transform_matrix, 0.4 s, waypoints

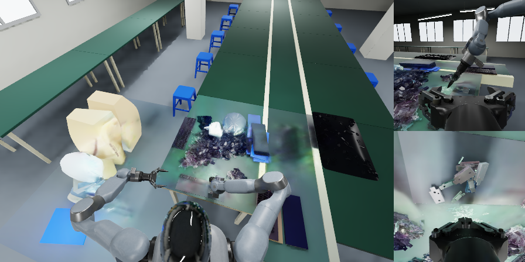R 519 -146 16, 57 2 -82, 13 98 11, 1. L 438 193 183, 0 -99 -17, -100 0 0, 103. Camera -45 -37 1284, 64 2 -77, 1 -100 -2
right matrix: -0.812 0.130 0.568 0.519 0.172 0.985 0.020 -0.146 -0.557 0.114 -0.823 0.016; gripper: 0.001
left matrix: -0.002 -1.000 0.003 0.438 -0.172 -0.003 -0.985 0.193 0.985 -0.003 -0.172 0.183; gripper: 0.103

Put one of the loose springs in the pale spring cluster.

right matrix: -0.812 0.130 0.569 0.520 0.172 0.985 0.020 -0.145 -0.558 0.114 -0.822 0.015; gripper: 0.026
left matrix: -0.003 -1.000 0.004 0.438 -0.172 -0.004 -0.985 0.193 0.985 -0.004 -0.172 0.184
